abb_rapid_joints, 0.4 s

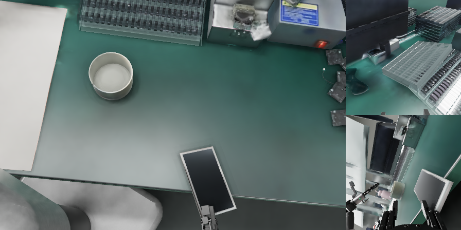R joints -10 74 -77 -83 135 -23 79, 215 -297 49, 77 64 -4, 17 -26 -95, 44. L joints 7 19 -21 -117 3 55 -43, 467 326 166, 79 -21 -58, -26 -96 -1, 70. Camera 130 -196 873, 26 8 -96, 52 -85 7
T_ROB_R: MoveAbsJ [-10.3,74.2,-76.5,-83.2,135.2,-23.4,78.9], vmax, fine, tool0;
T_ROB_R: g_MoveTo 44.0;
T_ROB_L: MoveAbsJ [7.2,19.1,-20.8,-117.2,2.8,54.7,-42.8], vmax, fine, tool0;
T_ROB_L: g_MoveTo 70.4;

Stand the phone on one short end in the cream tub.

T_ROB_R: MoveAbsJ [-42.3,57.2,-38.9,-77.0,130.7,-10.2,78.6], vmax, fine, tool0;
T_ROB_R: g_MoveTo 43.7;
